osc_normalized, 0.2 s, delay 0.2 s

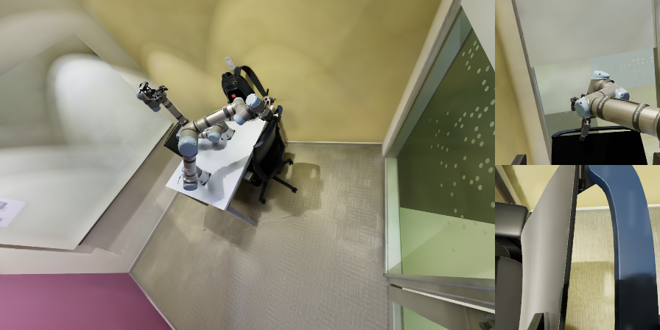R 672 206 262, 0 42 -91, 100 1 1, 74. L -92 104 684, 99 9 -14, 7 -98 -16, 87. Camera 1160 -546 978, -56 37 -74, 82 39 -42

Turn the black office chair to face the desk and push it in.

[0.000, 0.000, 0.000, 0.000, 0.000, 0.000, -0.69, 0.000, 0.000, 0.000, 0.000, 0.000, 0.000, -1.00]
